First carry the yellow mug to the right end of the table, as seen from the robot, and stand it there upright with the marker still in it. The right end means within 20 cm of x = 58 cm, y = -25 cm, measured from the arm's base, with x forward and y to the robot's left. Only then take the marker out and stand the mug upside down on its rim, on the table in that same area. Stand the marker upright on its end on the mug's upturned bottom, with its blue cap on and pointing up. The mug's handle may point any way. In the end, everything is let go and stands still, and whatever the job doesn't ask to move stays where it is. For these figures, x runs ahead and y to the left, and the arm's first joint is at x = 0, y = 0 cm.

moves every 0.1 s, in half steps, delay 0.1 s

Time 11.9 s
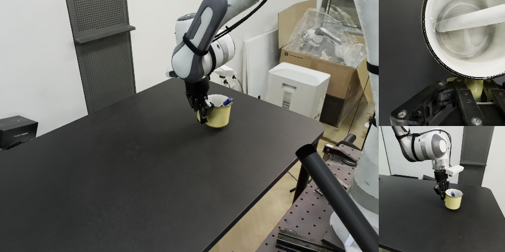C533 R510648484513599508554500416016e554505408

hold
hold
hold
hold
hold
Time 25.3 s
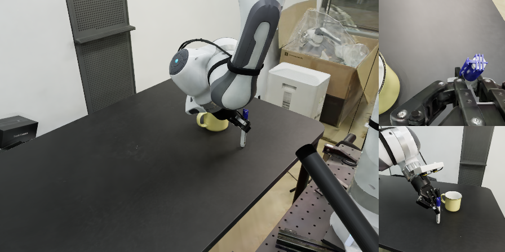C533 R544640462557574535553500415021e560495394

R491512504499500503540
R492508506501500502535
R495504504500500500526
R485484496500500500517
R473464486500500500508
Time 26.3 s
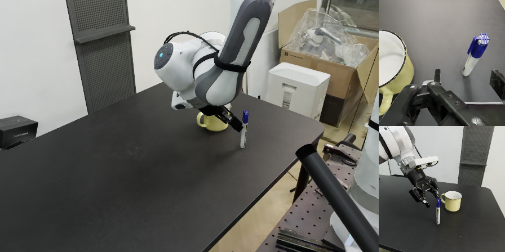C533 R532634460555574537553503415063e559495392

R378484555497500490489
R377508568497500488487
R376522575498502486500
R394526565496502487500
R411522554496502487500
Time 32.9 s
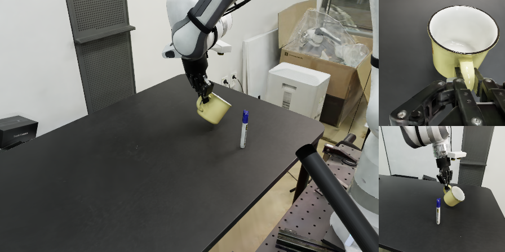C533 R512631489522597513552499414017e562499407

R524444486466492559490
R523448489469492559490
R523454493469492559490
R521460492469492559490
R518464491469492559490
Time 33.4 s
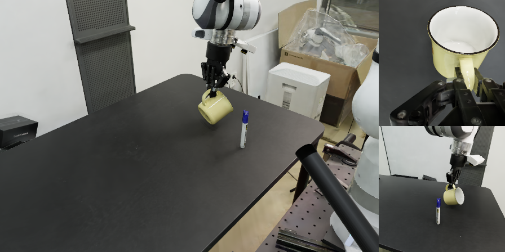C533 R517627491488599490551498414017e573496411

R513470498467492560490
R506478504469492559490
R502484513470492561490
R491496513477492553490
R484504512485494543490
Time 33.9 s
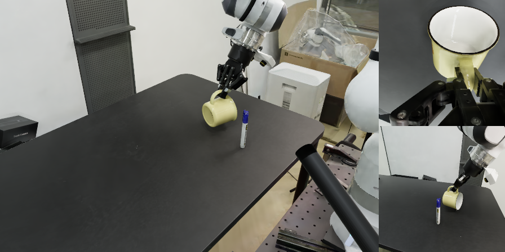C533 R524628490458586470552496415017e581499419

R476494510492494530490
R468478502497494521490
R500500500500500500490
hold
hold
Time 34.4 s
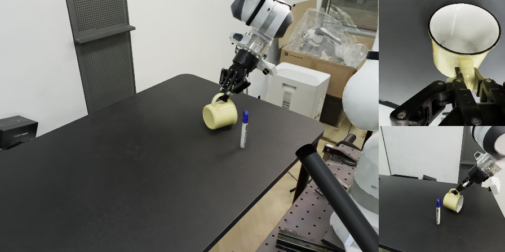C533 R526631492449578464552495414017e583504426

R502498499
R504498498
R504498498502498499514
R504498498502498499512
R504498498502498499512
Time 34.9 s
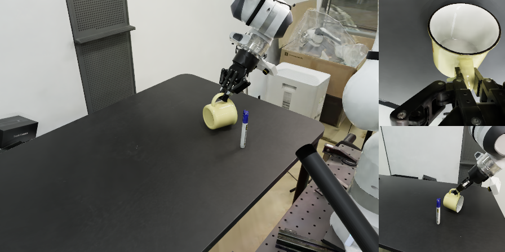C533 R526632492449578464551494414017e583504426

R499494498
R496490495505498496500
R494488496511498490500
R492488493518498478500
R491486486523498469500
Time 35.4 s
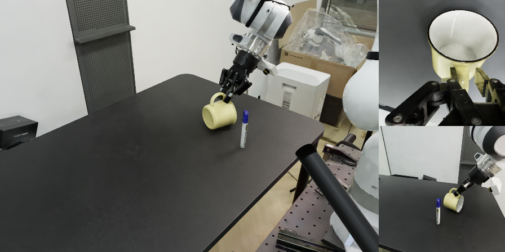C533 R527633493452581467551495414030e582504425

R492482479528500462500
R493478477530500461500
R499476474531502458500
R503478474531502458500
R507478477531504458500
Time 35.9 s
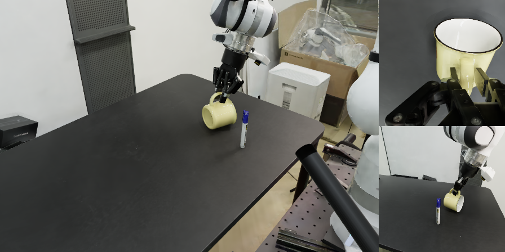C533 R524633494474595482552498415030e577500418

R507480477529504459500
R507482479529504459500
R508482480527504458500
R507484481527504458500
R506484484526506461500
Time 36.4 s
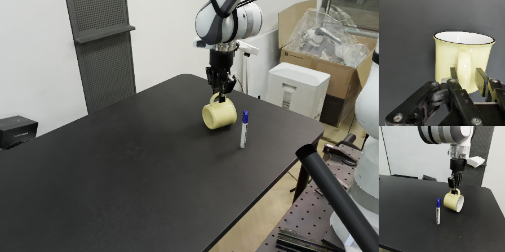C533 R524632492502600501553499415030e571497410

R506484484524506462500
R508486485522506463500
R511488486520506464500
R509490491520506464500
R507492497520506464500
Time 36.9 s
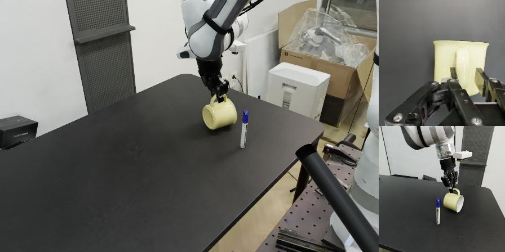C533 R523631491524596516553501415030e566496405

R504496500518506464500
R504498503519506466500
R503500505517506467500
R503500507518506469500
R503500507518506469500
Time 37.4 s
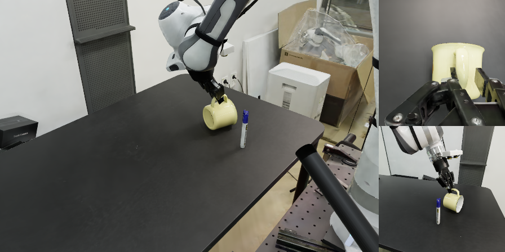C533 R523630489544586527553500415030e558499403

R503500507517506472500
R503500507516506472500
R503498507515506475500
R503498507514506478500
R503498507513504480500
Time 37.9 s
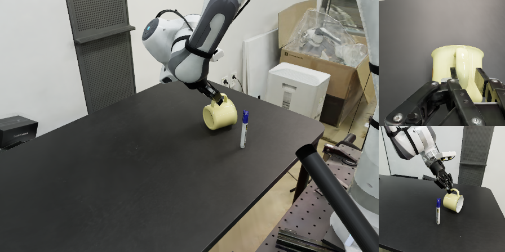C533 R523631489556575534553499415030e551504402

R503496505513504480500
R504498505510504484500
R504500505507506488500
R506500504505506491500
R507496505504506494500
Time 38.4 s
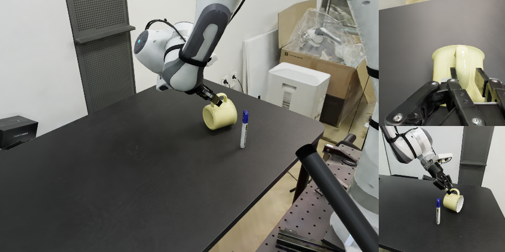C533 R522632489562569538553499415030e547507402

R508494503505506496470
R507492501505506496470
R507492501503504496474
R504492500503504496483
R504492500501502497482
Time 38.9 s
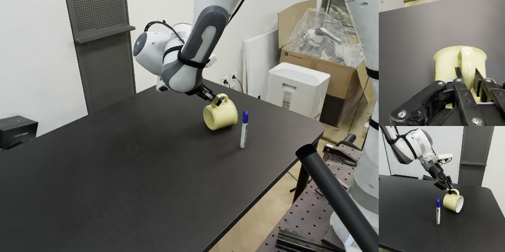C533 R523633490563567538552500414017e546508403

R503494501501502497482
R501494502
R498494501
R498494501
R498496501
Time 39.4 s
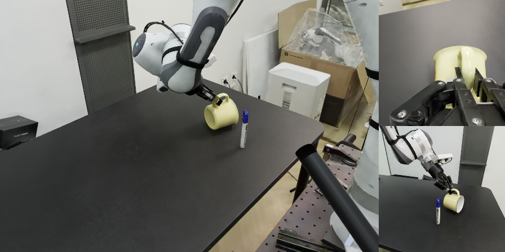C533 R523632490565566538551499414017e546508403

R500474500
R501452497497500504490
R507440501489500519490
R515434504479498535490
R528444502468498549490
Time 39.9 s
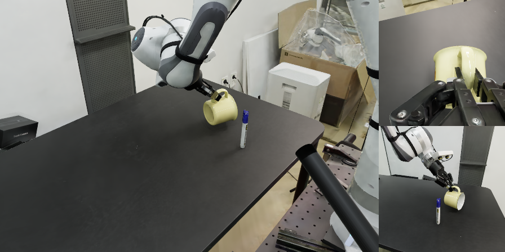C533 R522627491563568538550501413017e548506402

R537456502463496558490
R541468498461496561490
R537476493463494562490
R528486489464494564490
R521490488466494563490
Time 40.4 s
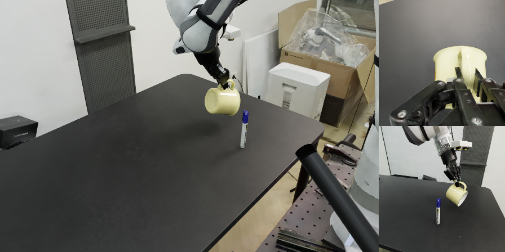C533 R528621496543588522548499412017e563497403

R518494491469494564490
R516496497471494563490
R513502500474494561490
R512506503476494560490
R509510505479496557490
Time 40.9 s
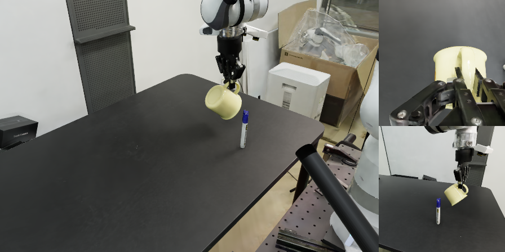C533 R533622495505600498549496413017e574494406

R508514507481496553490
R506522508480496550490
R505528511480496550490
R501530515481498547490
R499530521483498544490
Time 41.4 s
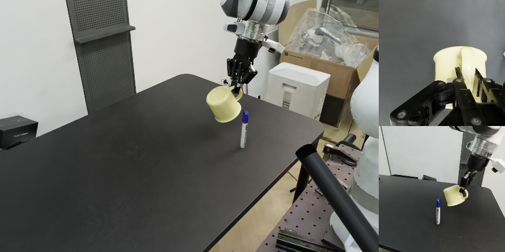C533 R536626495475595482550497414017e579495412

R497530521484500541490
R493530521486500540490
R493528521486500540490
R493528521487500537490
R495524522490502534490
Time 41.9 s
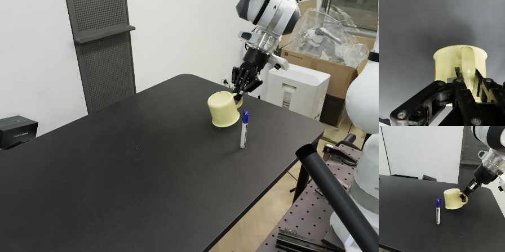C533 R537632495458586472551497414017e581501421

R493522523491502533490
R492518520492502530490
R492516520492502529490
R493518517495502522490
R493522517498502519490
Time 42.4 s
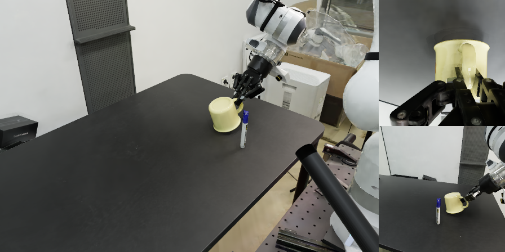C533 R538637496445575464551497414017e584508430

R494518514502502514490
R494512514503502512490
R494508512504504509490
R494506512503504507490
R496504511503504507490
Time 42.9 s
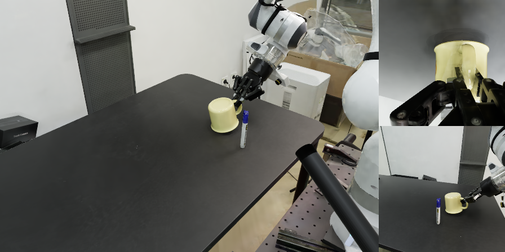C533 R537639496442572463552498415017e586511433

R496504511503504507490
R499504512503504507490
R501504511
R502502508
R501500506
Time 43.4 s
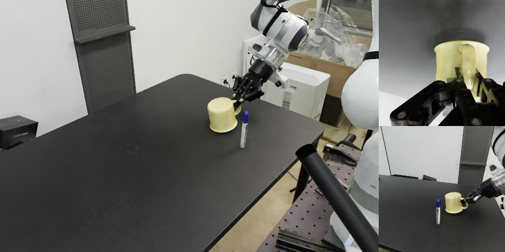C533 R537640497439570464551500414017e587512433

hold
hold
hold
hold
hold
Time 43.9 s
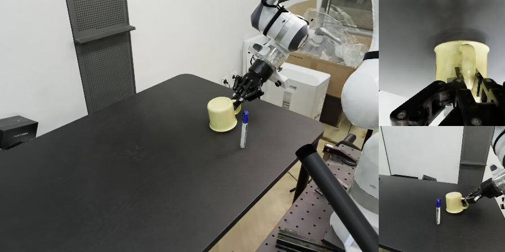C533 R537640498438570465550501414017e587512434

R502502499
R502504499496500502490
R504510500495500504490
R507514501494500510490
R508518503491498513490
R509520505490498516490
R509522505488498517490
R508520503488498517490
R505518502491498513490
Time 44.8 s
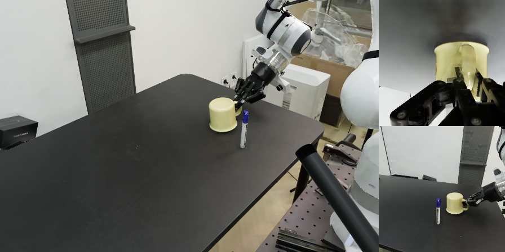C533 R538642499435566463550501413017e589515437

R503514501493498512490
R500510500495496507490
R499506498495496507490
R498502496495496504490e511514510
R497502495495498504490
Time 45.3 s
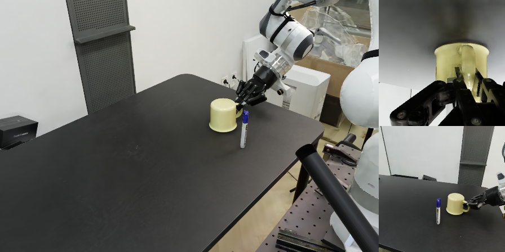C533 R539644500431562462550501413017e591519440

R499500494495498504527
R504502494496498502527
R504500494496496502527
R505500496497496499519
R520488504500496496510
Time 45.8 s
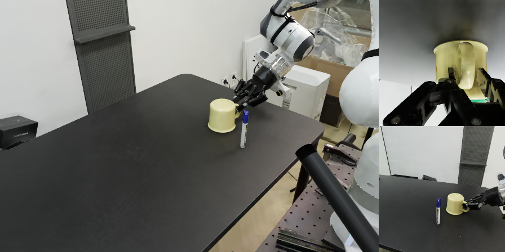C533 R538644500430560461549501413035e592520440

R533476513501498493500
R554452516506500488500
R573428514506502484500
R564430462505502482513
R547436413506502484513
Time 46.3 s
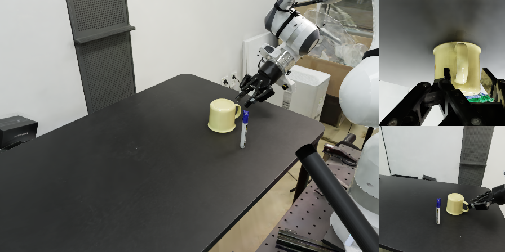C533 R545640503433563461552502414047e594518438

R525454363504502485520e503384396
R516468335504502485511e499382383
R515476328506502486512
R518478329507502488500
R518480354510504489500
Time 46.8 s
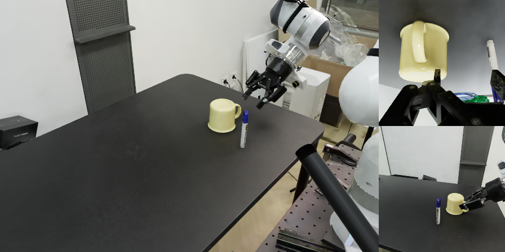C533 R548633487436566461552499415068e595505428

R517482379511504490500
R512486419510506493500
R507488450509506496500
R505492473508506498500
R501496484508506498500
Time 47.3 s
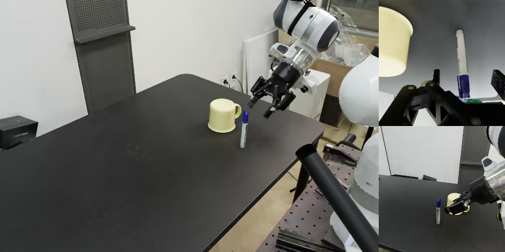C533 R551631468440569461553498415070e594495415

R501498488506506499500
R501500488506506499500
R501498488506504499500
R499496489
R499496494
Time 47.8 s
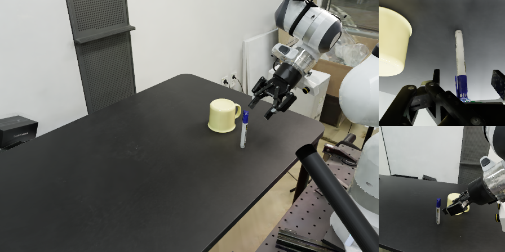C533 R551631467439570464551500414070e594494413

R498498496
hold
hold
R502504504
R502504504
